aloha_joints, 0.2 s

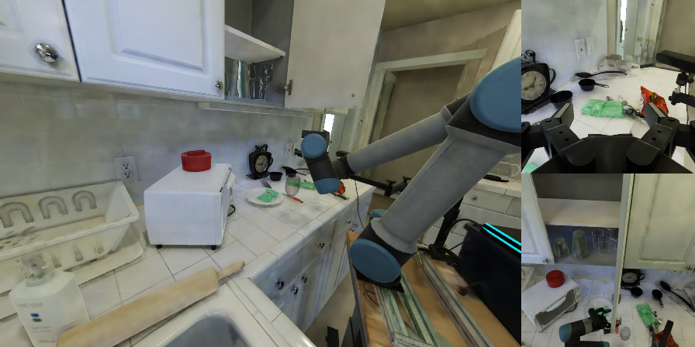R joints -205 -106 143 -184 -147 28, 296 -218 266, 6 -95 -30, -100 -7 0, 85. Camera 252 633 429, 30 -90 -31, -94 -33 6
[-3.578, -1.859, 2.500, -3.206, -2.562, 0.495, 1.00]

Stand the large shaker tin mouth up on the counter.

[-3.409, -1.823, 2.336, -3.168, -2.632, 0.453, 1.00]
